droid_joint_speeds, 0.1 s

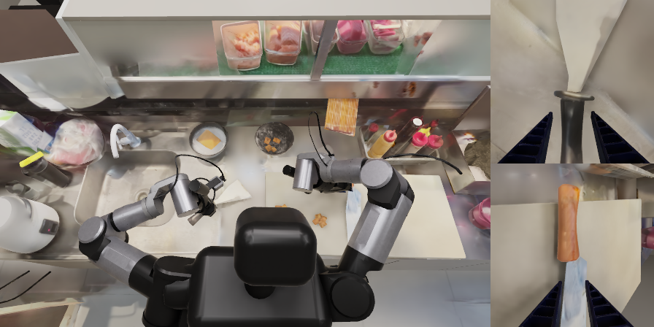R joints 66 -165 -60 -107 -84 89 -10, 361 -365 79, 11 -72 -69, -12 -70 71, 29. L joints -41 70 -31 -136 71 88 68, 307 185 54, 22 -17 -96, -72 -69 -4, 48. Camera -23 19 1084, 45 2 -89, 1 -100 -2

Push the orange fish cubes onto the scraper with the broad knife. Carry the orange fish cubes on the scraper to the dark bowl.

[0.04, 0.02, 0.03, 0.02, 0.05, -0.04, -0.02, 0.73, 0.03, 0.00, -0.02, 0.04, 0.00, -0.04, 0.13, 0.53]
